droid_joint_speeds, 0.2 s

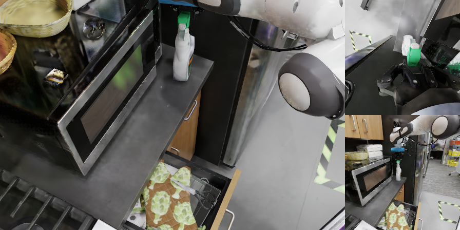R joints -3 43 -6 -62 -3 113 42, 783 -110 261, 11 -13 -98, 75 66 -1, 42. Camera 144 437 964, 44 -34 -83, -61 -79 0

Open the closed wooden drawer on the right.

[-0.10, -0.56, 0.06, -0.62, 0.19, 0.21, -0.03, 0.53]
